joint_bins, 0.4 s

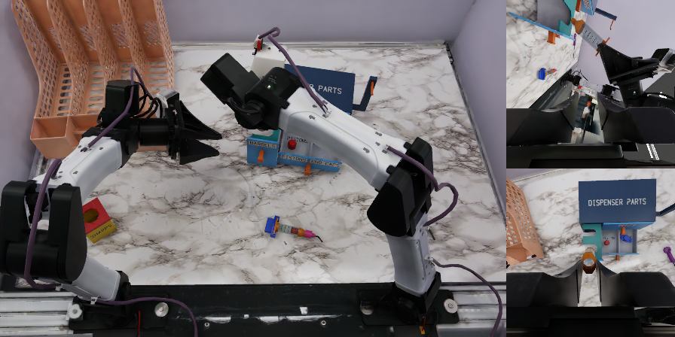R joints 51 117 118 -64 42 52, 360 1 209, 73 -15 -67, -20 -98 0, 28. L joints -8 87 52 -4 68 -69, 292 104 206, 18 -95 -25, 31 -18 93, 39. Camera -178 32 917, 50 -1 -87, -2 -100 1

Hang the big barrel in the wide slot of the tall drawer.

124 135 134 124 124 127 0 128 128 128 128 128 128 109
